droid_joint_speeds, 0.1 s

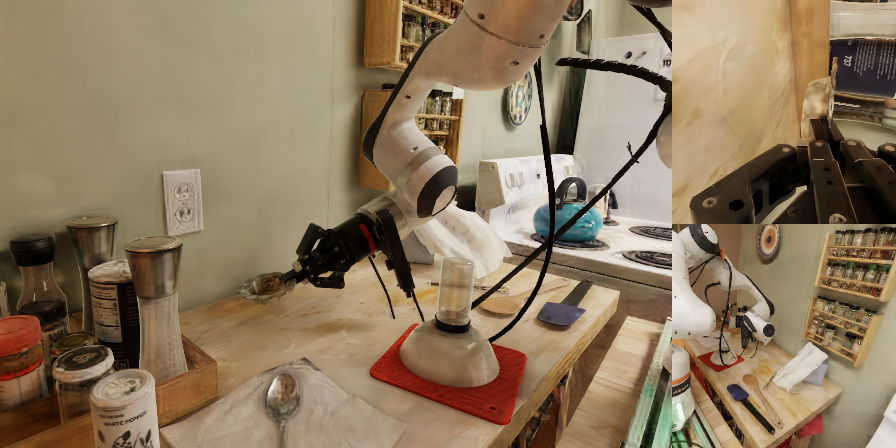R joints -106 -42 124 -131 129 103 -52, 533 341 91, 29 86 -41, 13 39 91, 6. Camera 51 752 336, 66 -71 -23, -73 -69 3

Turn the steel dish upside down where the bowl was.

[0.01, 0.00, -0.01, -0.01, 0.00, -0.01, 0.00, 1.00]
